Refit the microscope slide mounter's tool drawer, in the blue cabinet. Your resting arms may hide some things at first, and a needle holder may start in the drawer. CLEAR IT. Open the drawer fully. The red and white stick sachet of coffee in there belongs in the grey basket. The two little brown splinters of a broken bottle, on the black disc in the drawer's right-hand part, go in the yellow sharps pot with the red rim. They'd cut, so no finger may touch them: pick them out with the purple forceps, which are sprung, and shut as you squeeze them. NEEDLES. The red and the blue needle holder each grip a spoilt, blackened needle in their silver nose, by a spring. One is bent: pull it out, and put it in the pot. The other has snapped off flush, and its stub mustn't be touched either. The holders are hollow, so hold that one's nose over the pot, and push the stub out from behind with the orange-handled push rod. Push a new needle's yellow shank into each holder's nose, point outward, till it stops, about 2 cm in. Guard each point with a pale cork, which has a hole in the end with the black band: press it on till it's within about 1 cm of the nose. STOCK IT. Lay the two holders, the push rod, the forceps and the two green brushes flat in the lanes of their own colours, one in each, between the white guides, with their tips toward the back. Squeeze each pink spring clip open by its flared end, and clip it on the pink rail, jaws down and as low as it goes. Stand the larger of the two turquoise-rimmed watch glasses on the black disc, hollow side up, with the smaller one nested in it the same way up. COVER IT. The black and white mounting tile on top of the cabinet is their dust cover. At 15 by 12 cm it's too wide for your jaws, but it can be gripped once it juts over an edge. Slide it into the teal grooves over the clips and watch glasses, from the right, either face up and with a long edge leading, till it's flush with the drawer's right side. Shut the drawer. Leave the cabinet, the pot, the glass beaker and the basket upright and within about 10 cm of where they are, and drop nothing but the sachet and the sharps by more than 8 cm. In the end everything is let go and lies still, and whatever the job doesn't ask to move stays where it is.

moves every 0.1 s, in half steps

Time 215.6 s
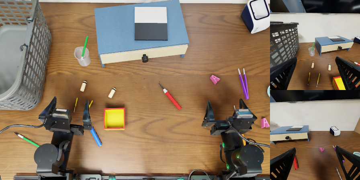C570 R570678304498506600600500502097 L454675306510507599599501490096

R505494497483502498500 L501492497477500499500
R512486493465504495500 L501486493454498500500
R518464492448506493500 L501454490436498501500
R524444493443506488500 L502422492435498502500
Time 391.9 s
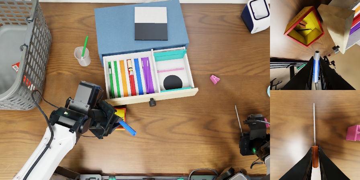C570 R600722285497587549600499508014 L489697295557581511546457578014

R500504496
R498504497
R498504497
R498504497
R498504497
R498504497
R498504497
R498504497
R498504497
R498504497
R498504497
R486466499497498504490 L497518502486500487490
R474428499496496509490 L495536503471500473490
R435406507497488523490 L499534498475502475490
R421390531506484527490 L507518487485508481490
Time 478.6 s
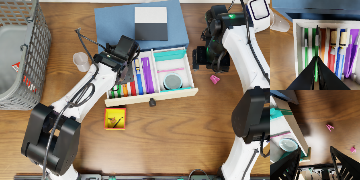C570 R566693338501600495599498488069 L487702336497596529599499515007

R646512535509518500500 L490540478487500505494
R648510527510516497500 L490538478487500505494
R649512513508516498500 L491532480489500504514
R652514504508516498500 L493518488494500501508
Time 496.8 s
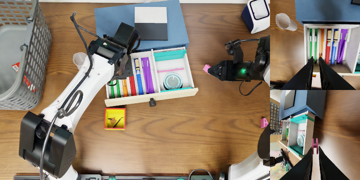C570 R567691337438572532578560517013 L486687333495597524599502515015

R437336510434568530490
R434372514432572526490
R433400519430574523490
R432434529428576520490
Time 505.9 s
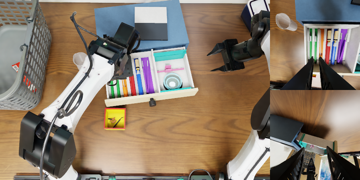C570 R571691344444582512526531409051 L486687333495597524599502515015

R637504458584454494500
R634506448585454489500
R627508431587454479500
R620510424589456471500
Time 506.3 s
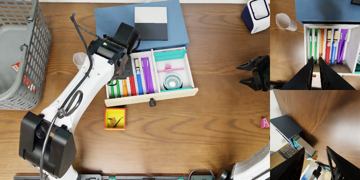C570 R596695333447577535543560432051 L486687333495597524599502515015

R608512410591456458500
R599512403590456447500
R583514391587456435500
R575516385586458424500
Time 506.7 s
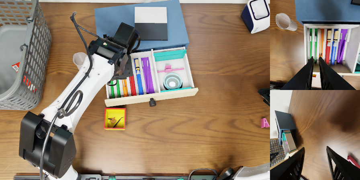C570 R615700313462571559569565467051 L486687333495597524599502515015

R555518382577458413500
R540518383572460404500
R520514404558464408500
R510510423548468414500
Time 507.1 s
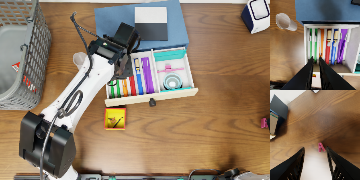C570 R622706292484563576594533492051 L486687333495597524599502515015

R501502449538474428500
R499498462530480439500
R497492483522484462500
R496488497516488480500
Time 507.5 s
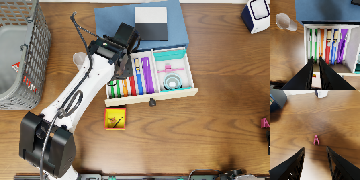C570 R622708285494559581600505503051 L486687333495597524599502515015

R498488505513492490500
R498490505511498496500
R498490505512500500500
R498490505510500501500
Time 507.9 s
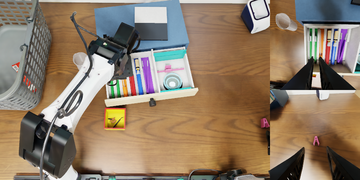C570 R622707285494557582600501506051 L486687333495597524599502515015

R500492504508500502500
R499496503
hold
hold
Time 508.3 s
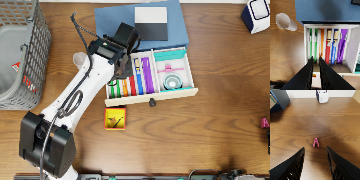C570 R622706286494554584600501506051 L486687333495597524599502515015

hold
hold
hold
R501530513
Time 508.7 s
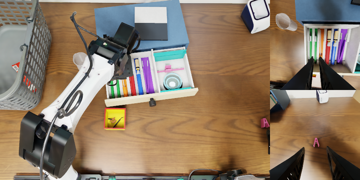C570 R622707286495554584600500506051 L486687333495597524599502515015

R502558529498498501500
R492564530498498508500
R479556528497500515500
R485542522495502512500
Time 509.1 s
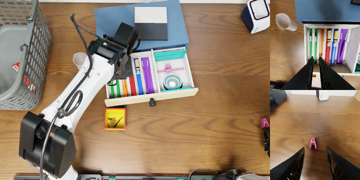C570 R624715290495553585600497507051 L486687333495597524599502515015

R486538519495502512500
R486538517495502512500
R486538517494502510500
R488528511493502508500
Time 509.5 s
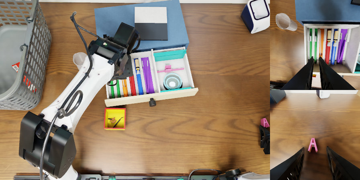C570 R623720293494552585600499507051 L486687333495597524599502515015

R490518506493502508500
R492512502494502506500
R495510503493500504500
R495510503495500503500
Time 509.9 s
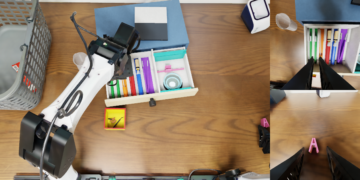C570 R622721293494552585600500507051 L486687333495597524599502515015

R495510503495500503500
R496508500
R498504501
R499504498497502502460
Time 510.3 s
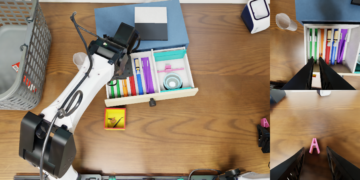C570 R622721294493553584600501507042 L486687333495597524599502515015

R499504498498502501460
R499504498498500501469
R496504497498500501486
R497502499498500501487
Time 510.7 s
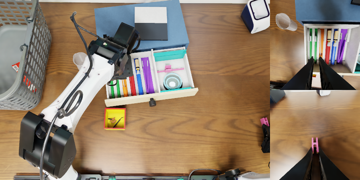C570 R622721294494554584600501506014 L486687333495597524599502515015

R497502499498500501487
R497504499498500501487
R499502498
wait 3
R495464507497500506490 L510498547514512497485
R488428516494502515490 L519496595529522491485
R473404554485506538490 L524494638541534491500
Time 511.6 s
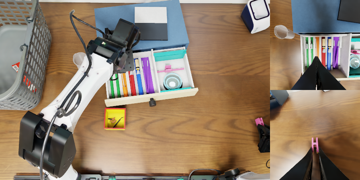C570 R616718294486558580599514507014 L489685343501593538599495510000

R471390592478512556490 L522500653542540497500
R443396607466520574490 L525504658545546502500
R423404603455530583490 L526502657548548508500
R408404590445540577490 L524500640545544511500
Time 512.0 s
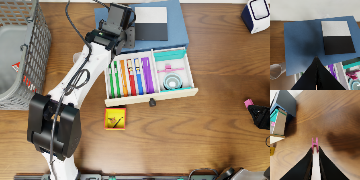C570 R602706309463567565586550497013 L492682371512576564599493490000

R402402583438546569490 L520502626542540513500
R397402583431552561490 L514508577525530511500
R396404588427554557490 L507514537509520511500
R395412598420560549490 L506512515501512506500
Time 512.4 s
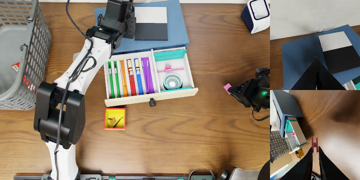C570 R581693321450576541564565459013 L494682382517568572597500477000

R393428604414562546490 L507508512502508503500
R387448605408564536490 L506512510501506502500
R385460606407566527490 L506512510
R378476594416564513490 L503512510
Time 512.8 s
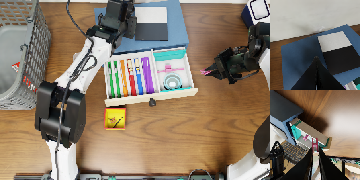C570 R559687336444582512540540418013 L494682382518567572597501475000

R373486580421564503490 L501508506
R393504555439554498490 L500502504
R419518543456546495490 L499496503
R458534528472534495490
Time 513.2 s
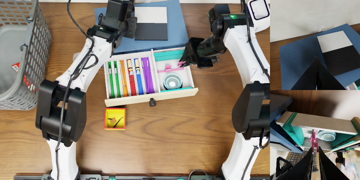C570 R541691343448585495522508403013 L495683383519567572597501474000

R482544521483526498490
R495526519494516501490
R498512513497510504490
R498500508500506504490
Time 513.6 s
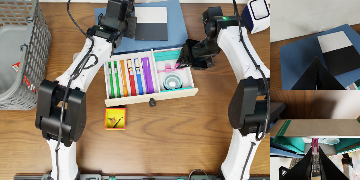C570 R540695344449586494514501401013 L495683383519567572597501474000

R499498510
R498496508
R497494511
R498494508
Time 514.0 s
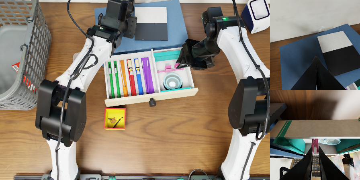C570 R540696344449586495513502401013 L495683383519567572597501474000

R497494506
R498494505
R497494504
R497496504
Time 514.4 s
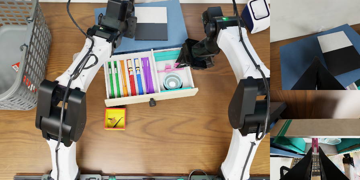C570 R539695345448585495513502401013 L495683383519567572597501474000

R497496504
hold
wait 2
R501506502499500498490
R501512502
